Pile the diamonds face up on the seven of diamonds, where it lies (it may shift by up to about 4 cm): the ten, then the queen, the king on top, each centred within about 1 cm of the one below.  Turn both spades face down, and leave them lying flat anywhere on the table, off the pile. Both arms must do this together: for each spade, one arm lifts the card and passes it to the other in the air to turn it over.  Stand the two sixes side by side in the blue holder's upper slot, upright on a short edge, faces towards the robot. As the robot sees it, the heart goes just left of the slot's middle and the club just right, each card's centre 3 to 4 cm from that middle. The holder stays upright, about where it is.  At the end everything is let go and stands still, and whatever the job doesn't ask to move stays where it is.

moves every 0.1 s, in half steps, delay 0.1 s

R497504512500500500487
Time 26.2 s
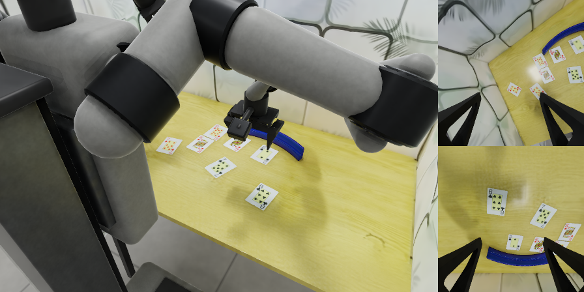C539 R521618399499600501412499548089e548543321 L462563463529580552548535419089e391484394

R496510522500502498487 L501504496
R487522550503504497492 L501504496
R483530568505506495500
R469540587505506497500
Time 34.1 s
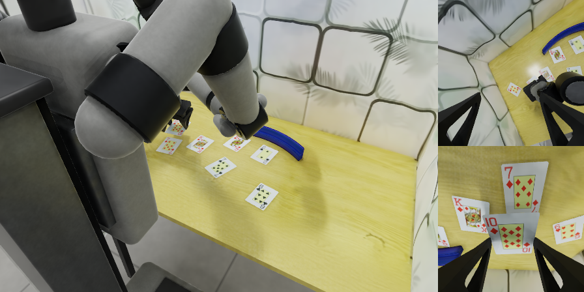C539 R463646457508598520407500537060e512582377 L462563463529580552548535419089e391484394

R476528479e496500499
R495518495
R504512501
R500506502
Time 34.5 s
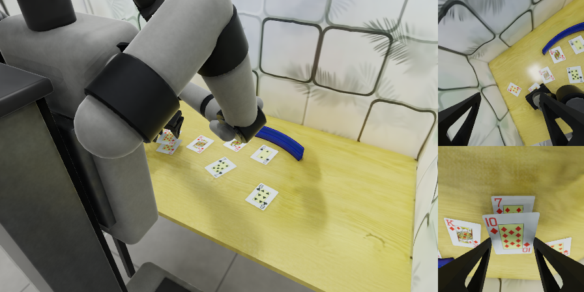C539 R457651452507598520406500534060e511583376 L462563463529580552548535419089e391484394

R502506500
hold
hold
hold
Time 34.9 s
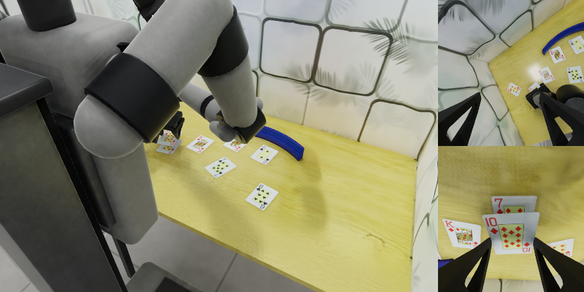C539 R457652452508598520406500534060e511583376 L462563463529580552548535419089e391484394

R500498502500500500504
R498504500500500500490
R498508500500500500493
R496510499500498500493
R496508499500498502493
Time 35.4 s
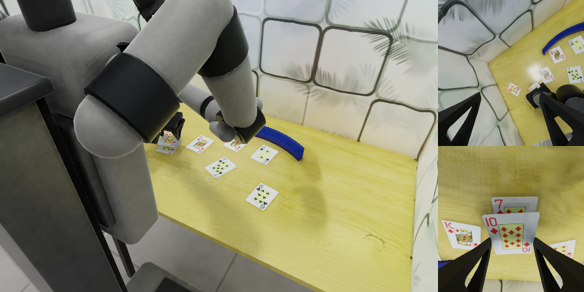C539 R458653452508598520406500535060e511584376 L462563463529580552548535419089e391484394

R496506499
R496508499
R496508499
R494508499
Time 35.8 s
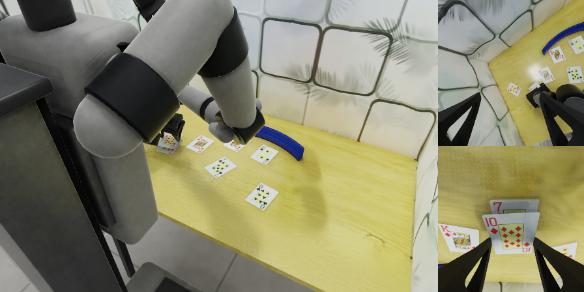C539 R457655452507598520406500535060e510584376 L462563463529580552548535419089e391484394

R494508499
R496508499
R496508499
R496508499
